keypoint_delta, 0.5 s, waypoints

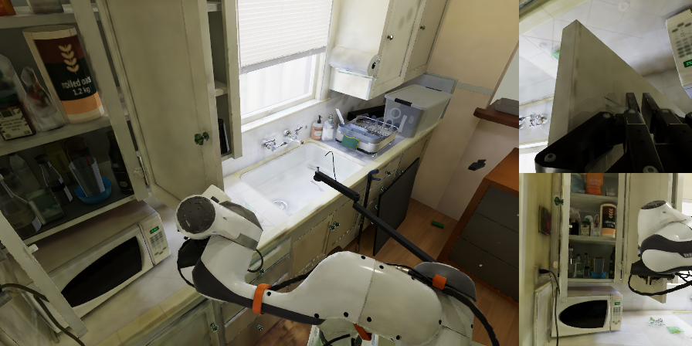R -169 605 585, -15 75 65, -98 -2 -21, 12. Camera 1028, 0 58 82, 100 0 0

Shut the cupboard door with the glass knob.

R597511633476493504471494491
